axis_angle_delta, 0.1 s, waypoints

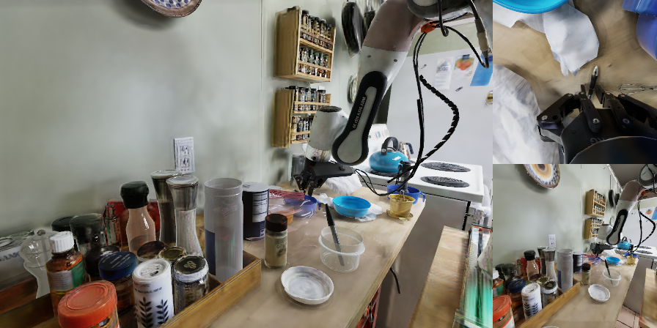R 560 -85 22, 30 -20 -93, 51 86 -1, 27. Camera 106 730 330, 68 -71 -21, -72 -69 0

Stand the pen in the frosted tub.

position: 1.1 0.0 -1.2; rotation: 0.12 -0.93 0.36 0.6; gripper: 2.8
